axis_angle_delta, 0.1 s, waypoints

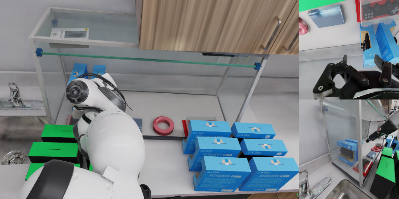R 596 -144 216, 68 -16 -71, 25 97 2, 74. Camera -122 -204 923, 69 -14 -71, -10 -99 10

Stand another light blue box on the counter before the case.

position: 1.1 2.0 -0.2; rotation: -0.20 -0.35 0.91 3.6; gripper: 7.4
